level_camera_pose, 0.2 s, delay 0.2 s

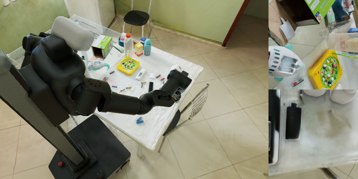R 311 1060 735, 18 95 25, 77 2 -64, 45. L -455 880 1052, 75 60 28, 36 -2 -93, 18. Camera 1090, 1 80 60, 100 -1 0
R578765434518595525577502436045 L386720513575560528536498407018

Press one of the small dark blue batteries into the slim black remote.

R578753429519595526577502436047
